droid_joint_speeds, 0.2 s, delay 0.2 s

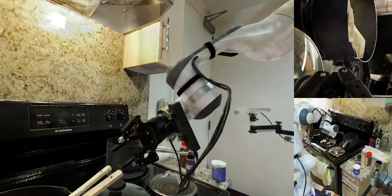R joints 22 -3 -13 -134 90 134 -20, 567 222 224, 39 80 -46, 37 32 87, 43. Camera 343 525 360, 46 -89 3, -89 -46 5

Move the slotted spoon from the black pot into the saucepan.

[0.07, 0.15, 0.04, 0.13, 0.12, 0.05, -0.03, 0.50]
